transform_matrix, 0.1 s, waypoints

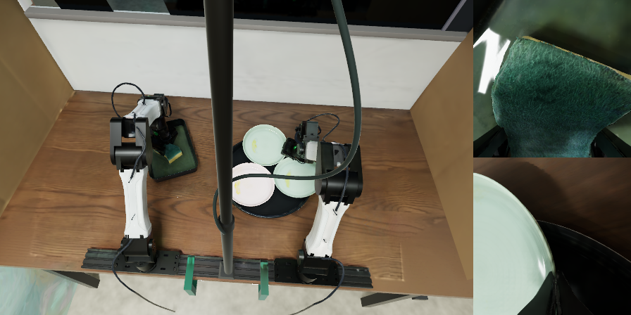R 462 -210 33, 55 26 -80, -12 -92 -38, 3. L 441 280 24, -3 -1 -100, 92 -38 -2, 55. Camera -189 -23 923, 56 1 -83, 6 -100 2
right matrix: 0.829 -0.116 0.547 0.462 -0.300 -0.918 0.259 -0.210 0.473 -0.378 -0.796 0.033; gripper: 0.003
left matrix: 0.381 0.924 -0.026 0.441 0.924 -0.381 -0.013 0.280 -0.022 -0.019 -1.000 0.024; gripper: 0.055

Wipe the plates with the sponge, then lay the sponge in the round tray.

right gripper: 0.000
left matrix: 0.377 0.926 -0.026 0.441 0.926 -0.377 -0.012 0.280 -0.020 -0.020 -1.000 0.028; gripper: 0.015
